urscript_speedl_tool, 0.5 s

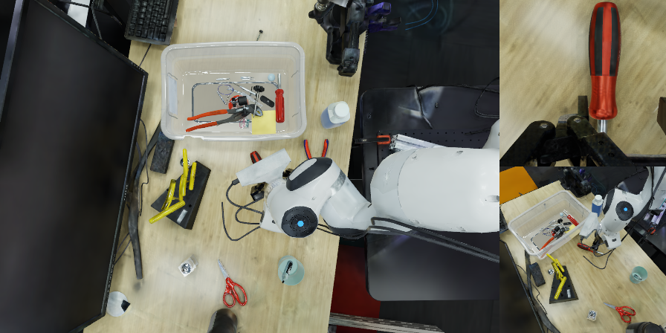R 55 957 14, -12 96 26, 90 -1 45, 58. Camera 1029, -1 100 5, 100 1 0

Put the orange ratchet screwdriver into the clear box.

speedl(in_tool([0.001, 0.000, 0.001, -0.01, 0.00, 0.01]), a=5)
rq_move(89)
